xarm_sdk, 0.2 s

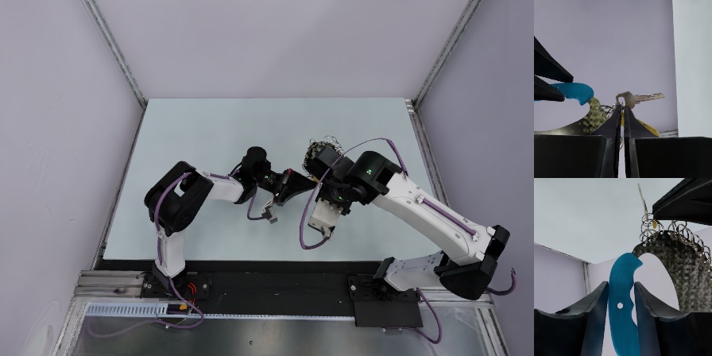R 229 -157 262, 43 -2 -90, 40 90 17, 27. L 251 -96 178, -42 -91 -4, 18 -4 -98, 2. Camera -171 14 939, 51 2 -86, 2 -100 -2
right.set_servo_cartesian([228.5, -157.3, 261.8, 169.3, 23.3, 151.7])
right.set_gripper_position(268)
left.set_servo_cartesian([251.0, -95.8, 178.1, -92.4, 10.1, 155.0])
left.set_gripper_position(17)

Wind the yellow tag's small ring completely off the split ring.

right.set_servo_cartesian([228.3, -154.1, 260.1, 167.0, 23.3, 154.3])
right.set_gripper_position(0)
left.set_servo_cartesian([250.7, -96.8, 175.4, -92.9, 7.7, 155.0])
left.set_gripper_position(0)
